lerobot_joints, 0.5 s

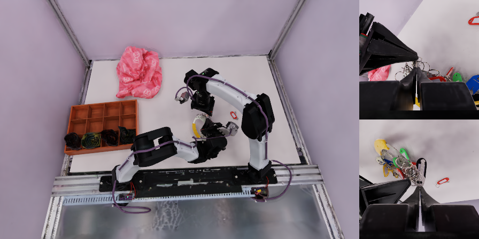R joints 37 116 101 -78 2 -32, 289 -115 109, -2 -5 -100, 94 -34 0, 3. L joints -77 122 64 44 -62 31, 259 -112 96, 96 -24 -12, -25 -67 -70, 2. Camera -177 47 947, 47 -2 -89, -5 -100 0
{"right_j1.pos": 37.3, "right_j2.pos": 115.8, "right_j3.pos": 101.2, "right_j4.pos": -78.5, "right_j5.pos": 1.7, "right_j6.pos": -32.4, "right_grip.pos": 4, "left_j1.pos": -76.8, "left_j2.pos": 122.3, "left_j3.pos": 63.6, "left_j4.pos": 43.7, "left_j5.pos": -62.2, "left_j6.pos": 31.3, "left_grip.pos": 2}

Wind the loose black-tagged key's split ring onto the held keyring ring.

{"right_j1.pos": 37.4, "right_j2.pos": 115.8, "right_j3.pos": 101.2, "right_j4.pos": -79.3, "right_j5.pos": 2.3, "right_j6.pos": -32.4, "right_grip.pos": 0, "left_j1.pos": -76.8, "left_j2.pos": 122.5, "left_j3.pos": 63.7, "left_j4.pos": 45.0, "left_j5.pos": -62.0, "left_j6.pos": 31.3, "left_grip.pos": 0}
